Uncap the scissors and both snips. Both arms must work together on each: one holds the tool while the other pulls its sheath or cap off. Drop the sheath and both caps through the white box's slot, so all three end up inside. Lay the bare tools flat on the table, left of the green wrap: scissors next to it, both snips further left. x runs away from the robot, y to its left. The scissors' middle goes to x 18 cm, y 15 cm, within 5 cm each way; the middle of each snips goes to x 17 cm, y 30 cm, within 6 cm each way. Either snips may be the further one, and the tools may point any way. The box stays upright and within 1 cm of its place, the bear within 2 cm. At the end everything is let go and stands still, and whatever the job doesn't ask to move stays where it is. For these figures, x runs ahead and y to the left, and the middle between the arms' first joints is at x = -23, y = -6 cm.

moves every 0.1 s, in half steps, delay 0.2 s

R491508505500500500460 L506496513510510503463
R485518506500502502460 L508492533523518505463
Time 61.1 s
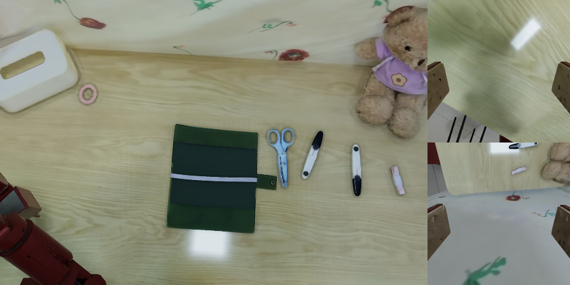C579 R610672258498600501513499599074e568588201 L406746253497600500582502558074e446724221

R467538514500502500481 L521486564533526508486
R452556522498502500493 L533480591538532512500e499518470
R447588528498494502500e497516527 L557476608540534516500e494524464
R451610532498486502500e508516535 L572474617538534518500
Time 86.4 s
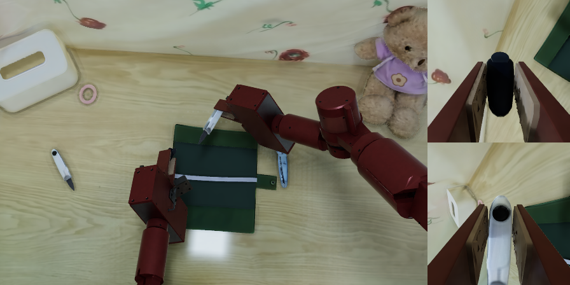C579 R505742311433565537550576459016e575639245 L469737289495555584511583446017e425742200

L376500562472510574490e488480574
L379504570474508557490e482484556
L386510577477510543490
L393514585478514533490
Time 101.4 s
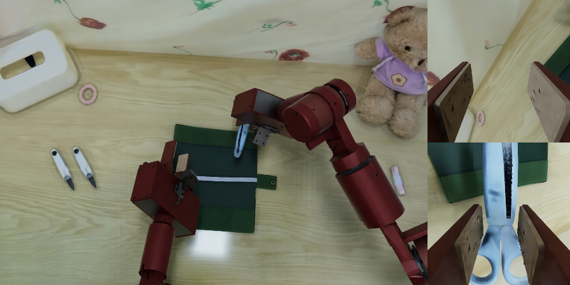C579 R511746308441580513426440531023e583701235 L491737289512543589550575457038e429742191

R473484513495522547490 L541494503e520490532
R487492506497512525490 L518496502e503496528
R498500500499504506490 L504496502
hold
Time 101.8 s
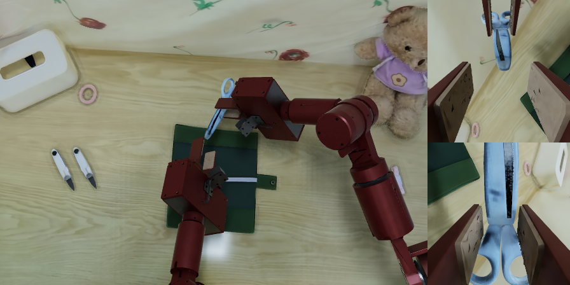C579 R506743311424562521450425542023e586709231 L498735290513543589550575457038e435740195

hold
hold
hold
L506508513502500498500
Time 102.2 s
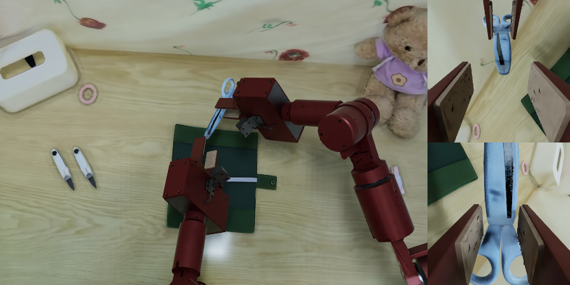C579 R506743311424562521450424542023e586710230 L498736290513543590550575457038e435740197

L511514527
L513520543
L512526553e494494549
L509522547e489494548
L505514540
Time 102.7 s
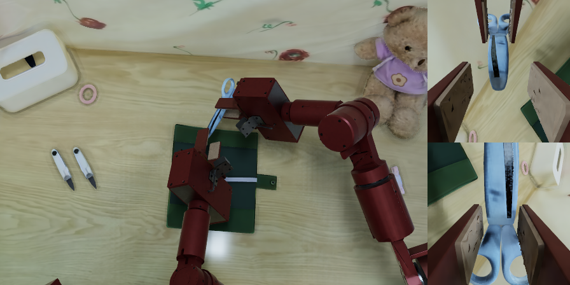C579 R506743311424562521450424542023e586710230 L500740298513543590551575457038e435739201

L503506522502500498470
L501502508502500498470
L502502500500500500489
L500500500500500500490
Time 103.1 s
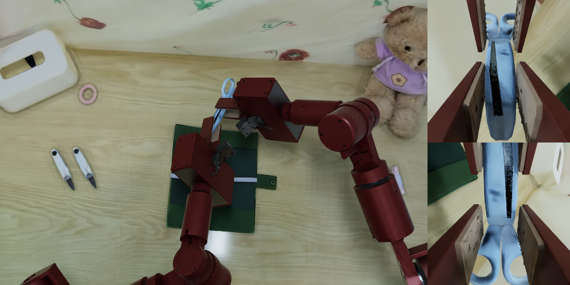C579 R506743311424562521450424542023e586710230 L501742303513542590551575458019e434738206

L500500500500500500490
hold
L495498491
L488496479
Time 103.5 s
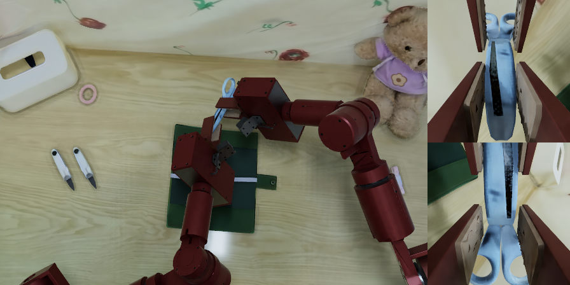C579 R506743311424562521450424542023e586710230 L501742303513542590551575458019e434739205

L477494458
L467490443
R502502504 L460490432
R502500504 L455490427
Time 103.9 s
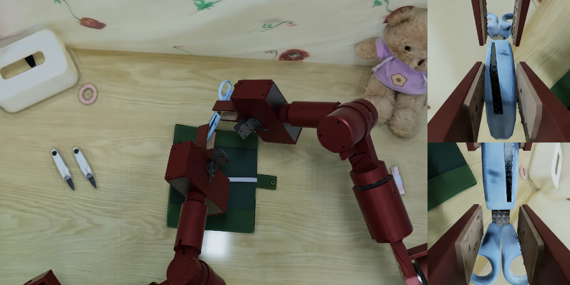C579 R505742310423561520450424542023e586710230 L497740295514541590552575458019e431741201

L431492460496500521490
L407494495493500541490
L382494526484504568490
L368494541474508590490
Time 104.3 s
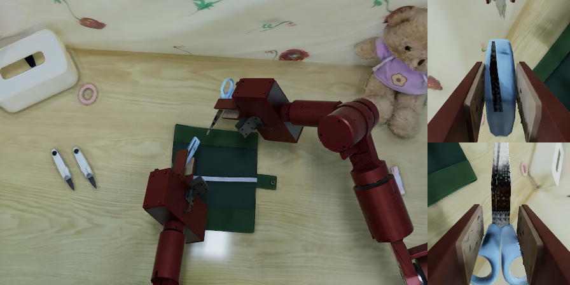C579 R505743310424562521450424542023e586710230 L479738287504548588531583454019e425742200

L365492554468510590490
L368492557462512591490
L371494565471510562490e483482560
L375496573482506532490e467492528
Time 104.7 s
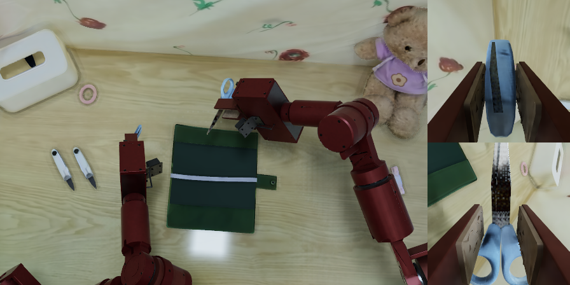C579 R505743310424562521450424542023e586710230 L455738296477560577476573436019e422740212

L380508576476514535490
L383508584469524544490
L388506591465528546490e463470563
L390508595461530547490e498470549
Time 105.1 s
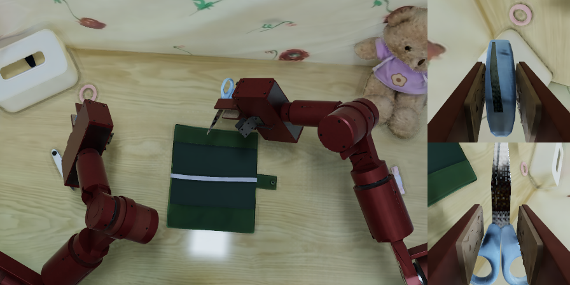C579 R505743310424562521450424542023e586710230 L429739313467565568449548429019e415735224

L403512588461532543490
L412510578462530539490
L436518560476518523490e510474531
L459526543491506509490
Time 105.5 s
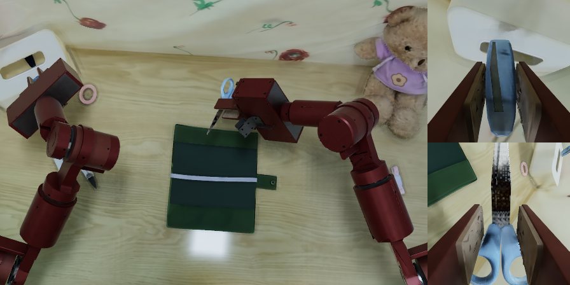C579 R505743310424562521450424542023e586710230 L406742333458572556422503437019e412729235

L477538527
L482544520
L488538516e527506487
L489532511e537506486
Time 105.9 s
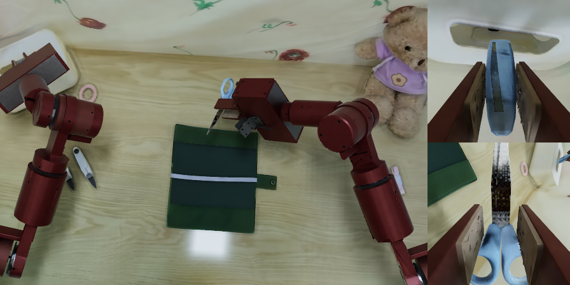C579 R505742310424562521450424542023e586710230 L401749339457572555421499439019e413727237

L498520504500500498514
L498508502500500500512
Le520500496
Le520500496
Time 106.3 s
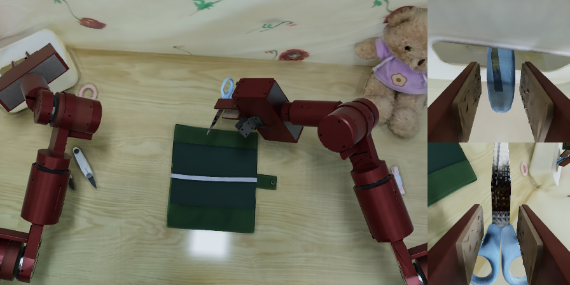C579 R505742310424562521450424542023e586710230 L400753340457572555421500439031e416727236

hold
hold
hold
hold
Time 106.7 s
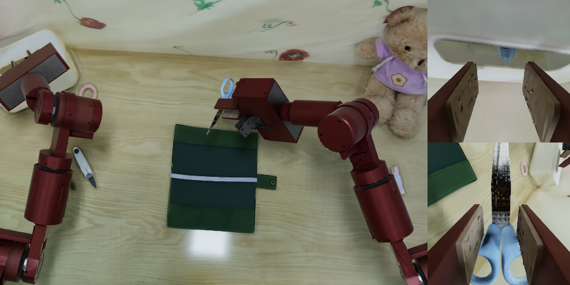C579 R505742310424562521450424542023e586710230 L400753340457572555421499439031e418727236

hold
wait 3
L505488493
L511478487
L532462466
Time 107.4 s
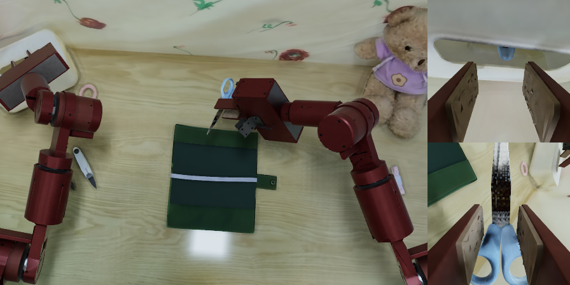C579 R505742310424562521450424542023e586710230 L401751339457572555421499439031e421728235

L551452450502500498500e567504472
L579460433518486482500e585516438
L599474416532474466500
L609484411536472460500
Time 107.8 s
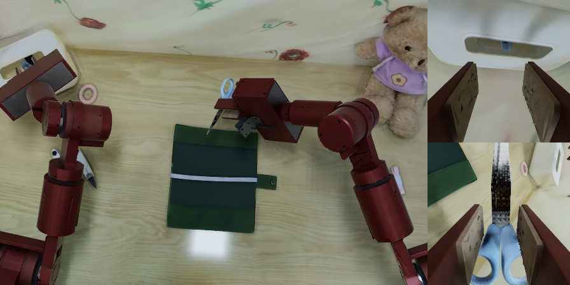C579 R505742310424562521450424542023e586710230 L411743330458571557424508435031e429729228

L609484411539468455500
L613484417539470451500e535522403
L615486418537472452500e518520411
L616488426526482465500
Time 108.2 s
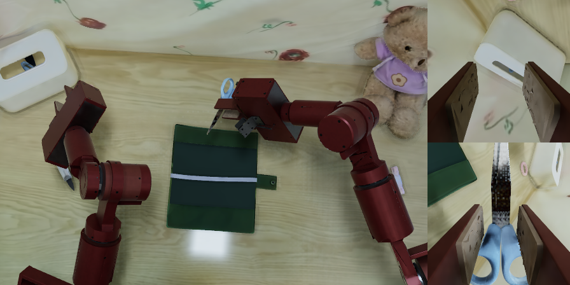C579 R505742310424562521450424542023e586710230 L437738310468564570456555429031e443733206

L623488432515492476500
L628488441525490451500e510504447
L633490447536488425500e479518440
L631494453533490416500
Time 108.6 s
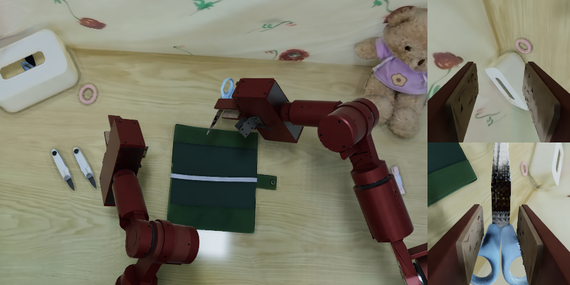C579 R505742310424562521450424542023e586710230 L460735298477559577480575437030e446735192

L634494458528492410500
L631496465521494419500e475512473
L627498469514498428500e474514501
L584512517508500463500
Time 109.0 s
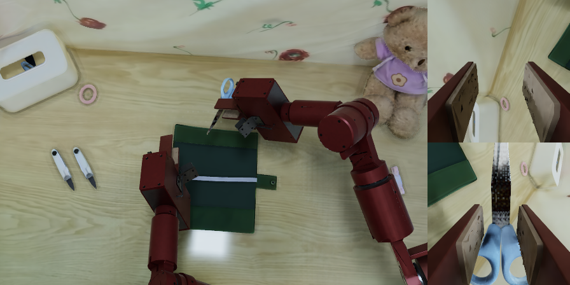C579 R505742310424562521450424542023e586710230 L488734288506547588538581455030e444737182

L549528555503502494500
L523526564e493500577
L513524557e485502578
L503518548
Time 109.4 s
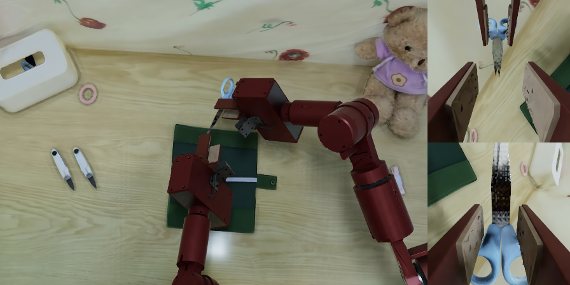C579 R505742310424562521450424542023e586710230 L501739297513542590551575458030e441738190

L504512536
L502506518500500498470
L501502506500498498470e486500532
L500500502500500500492e485502528
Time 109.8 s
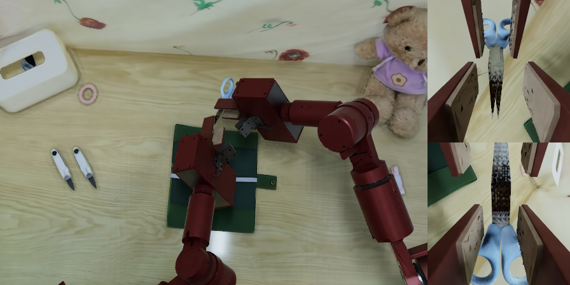C579 R506743310424562521450424542023e586710230 L502741303513542590551575458009e440738198

L500498502500500502494
L500500500500500500494
L500500500500500500494
hold
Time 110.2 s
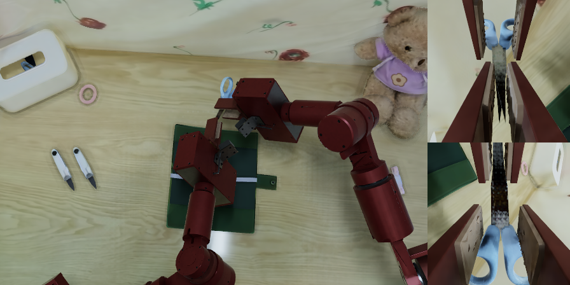C579 R506743311424562521450424542024e586710230 L502741303513542590551575458007e438738201

hold
R502500500500500500514
R502500500500500500514
R502498500500500500505
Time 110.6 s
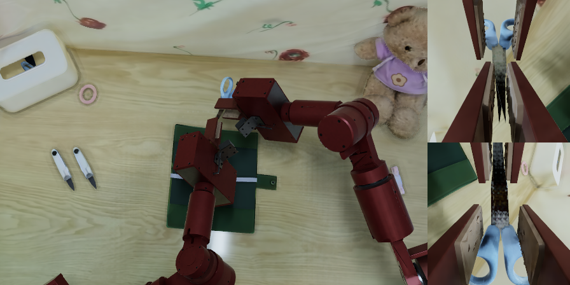C579 R506743311424562521450424542034e586710230 L502741303513542590551575458007e438738202

R504496498 Le486500522
R514490496498500486500 L490508499e474506521
R524484495497500474500 L476512499
R541462491498498468500 L454526481498496496494
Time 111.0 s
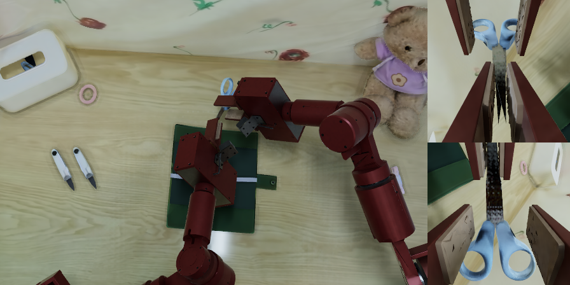C579 R508741310428567520446428543037e587707232 L501742303513541590551575458007e435739201

R553446486496498464500e524452533 L436536469497492490494
R543454491497500458500e503432540 L429540456494464464495
R532470496497500452500 L427538446489440439495
R514484498499498470500 L431536439494432432494e515500436
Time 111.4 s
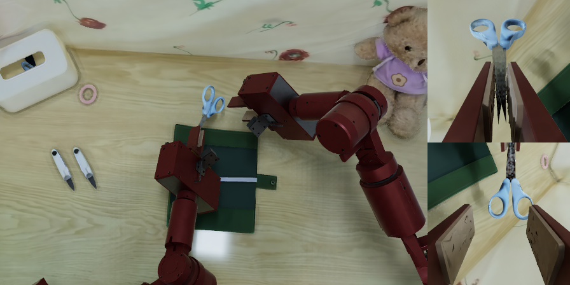C579 R516733308446582519430444545037e588700236 L489748298507542590566566464007e430741195

R502492500501498492500 L429536440498426430494e512498448
L431534443506428433494
L433536443511430436494
L438544447508456461494
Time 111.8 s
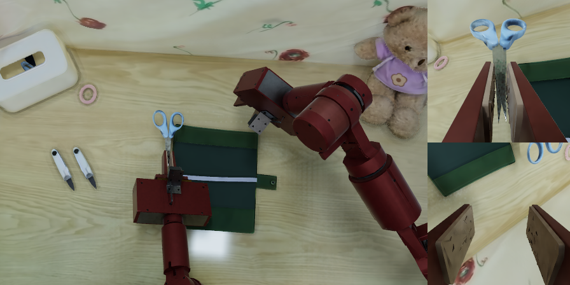C579 R517731308457588517423454544037e585692240 L474755286482546587598518510007e431742182

Re513492505 L444550452502482484494
Re515492506 L467560472502494496494e451512494
L491562489e465510514
L496544500
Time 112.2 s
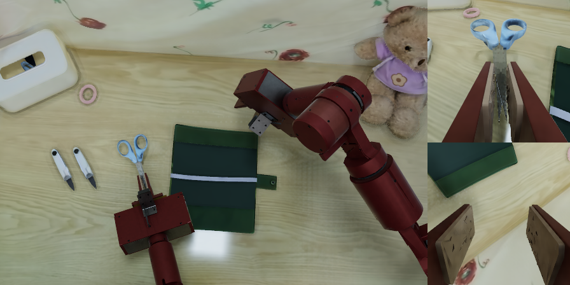C579 R518731307457589517423454544037e586692240 L464765276473547584595500531007e428742175

L498530500
L500516500500500498514
L500506500500500498512
hold
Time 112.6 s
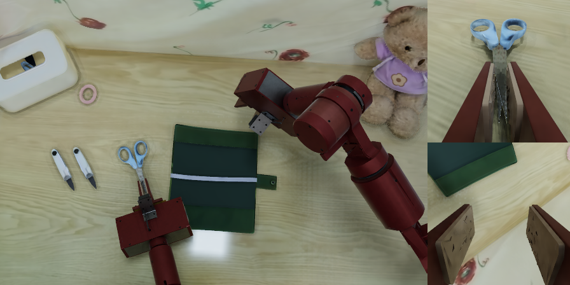C579 R518731307457589517423454544037e587692240 L463773276472547584595500531017e425743176

hold
L501488494
L503476488
Re511492505 L507452477
